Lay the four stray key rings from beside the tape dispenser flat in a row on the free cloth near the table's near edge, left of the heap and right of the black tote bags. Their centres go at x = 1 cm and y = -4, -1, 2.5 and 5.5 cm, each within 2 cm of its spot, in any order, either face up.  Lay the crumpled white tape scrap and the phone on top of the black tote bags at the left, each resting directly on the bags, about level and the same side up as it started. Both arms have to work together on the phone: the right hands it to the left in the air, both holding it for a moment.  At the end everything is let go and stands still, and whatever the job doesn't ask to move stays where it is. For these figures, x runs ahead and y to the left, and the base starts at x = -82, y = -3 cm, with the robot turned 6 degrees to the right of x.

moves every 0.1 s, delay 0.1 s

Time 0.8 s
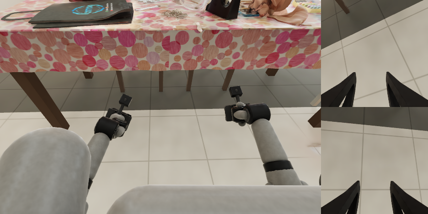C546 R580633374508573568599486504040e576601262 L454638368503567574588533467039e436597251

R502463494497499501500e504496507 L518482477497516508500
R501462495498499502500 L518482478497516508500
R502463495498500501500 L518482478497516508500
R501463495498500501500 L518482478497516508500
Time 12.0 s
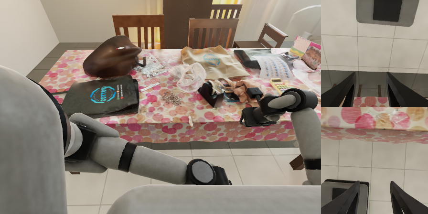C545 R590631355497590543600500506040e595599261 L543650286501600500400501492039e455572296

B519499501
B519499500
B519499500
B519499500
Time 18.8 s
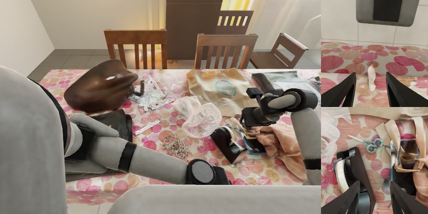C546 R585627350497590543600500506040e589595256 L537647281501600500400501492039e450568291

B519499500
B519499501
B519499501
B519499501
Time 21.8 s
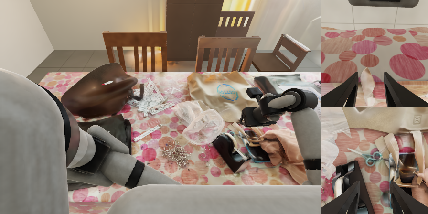C546 R587629353497590543600500507040e592597259 L538666285498598520400498497034e459577291

L502499501
L501499501
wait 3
L501499500500500500492
L501499500500500500492
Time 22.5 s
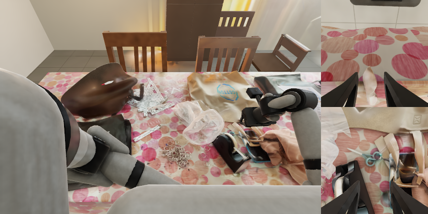C546 R587629353497590543600500507040e592597259 L539666286499598520400499497030e459578291

L501499500500500500490
L500499500500500500495
hold
hold
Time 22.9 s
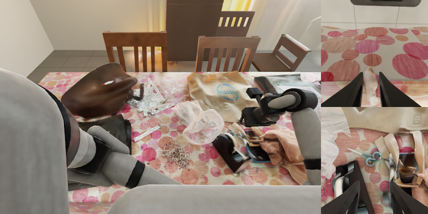C546 R587629353497590543600500507040e592597259 L539666286499598520400499497021e459578291

hold
hold
L500499500500500500495
L500499500500500500495
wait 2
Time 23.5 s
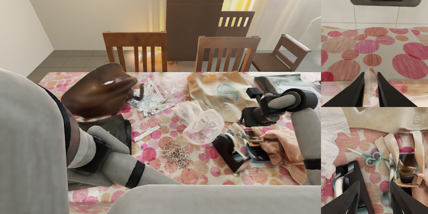C546 R587629353497590543600500507040e592597259 L539666286499598520400499497016e459578291

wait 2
L500499500500500500493
L500499500500500500493
L500500500500500500495
L500499500500500500495
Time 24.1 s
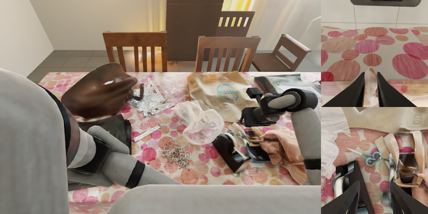C546 R587629353497590543600500507040e592597259 L539666286499598520400499497016e459578291

L500499500500500500495
L500499500500500500490
hold
hold
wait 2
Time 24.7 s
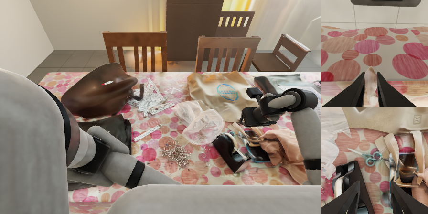C546 R587629353497590543600500507040e592597259 L539666286499598520400499497015e459577291

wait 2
L500492499
L500485498499499500490
L500478498493497499490
L497476501487494500490
L494479504486494500490
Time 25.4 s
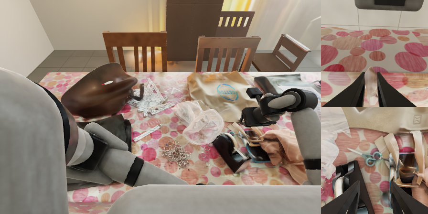C546 R587629353497590543600500507040e592597259 L541658285501599512400502494015e457575292

L494482501487495500490
L494492497492497501490
L496498498497499501490
L497500496
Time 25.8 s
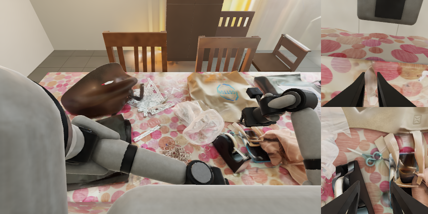C546 R587629353497590543600500507040e592597259 L540654287502600502401502490015e453572293

L497500496
L497500496
L497501495
L498500497
L499499498
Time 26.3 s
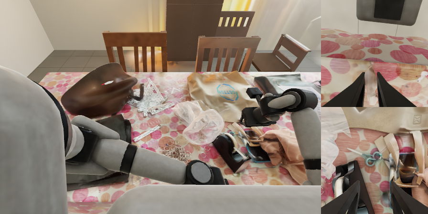C546 R587629353497590543600500507040e592597259 L540654286501600501401501489015e453572293

hold
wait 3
L491499503500496500490
L482497505500492500490
L472497509500488500490
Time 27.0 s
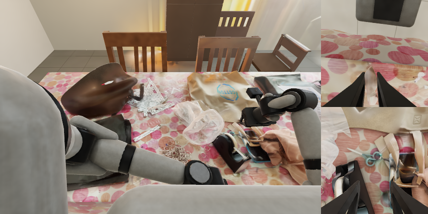C546 R587629353497590543600500507040e592597259 L536653286501600500401501485015e450571292

L468496512500485500490
L466495514501484500490
L467495515501484500490
L468494516501485499490
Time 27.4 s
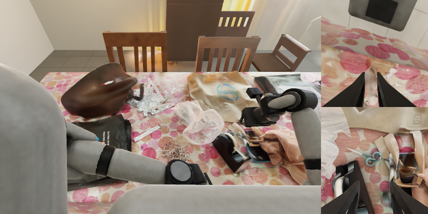C546 R587629353497590543600500507040e592597259 L523652289499600499406499465015e440567288

L468494516501484499490
L466494516501484500490
L467494516501484500490
L467494516502484499490
